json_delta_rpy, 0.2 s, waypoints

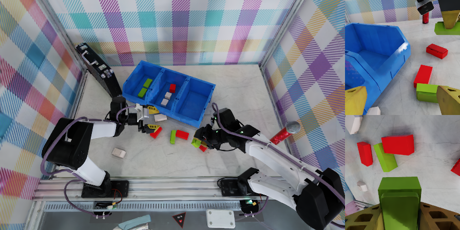R 188 -109 113, 20 62 -76, -37 -67 -64, 31. L 288 77 125, 10 -97 -21, -99 -8 -11, 71. Camera -109 -2 852, 50 1 -87, -1 -100 -1

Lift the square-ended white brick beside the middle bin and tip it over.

{"right": {"position": {"x": -13.8, "y": -30.3, "z": -18.7}, "rotation": {"roll": -20.7, "pitch": 10.5, "yaw": -11.2}, "grip": 0.00}, "left": {"position": {"x": 25.7, "y": 44.3, "z": -50.7}, "rotation": {"roll": 5.2, "pitch": 4.7, "yaw": 4.7}, "grip": 0.64}}
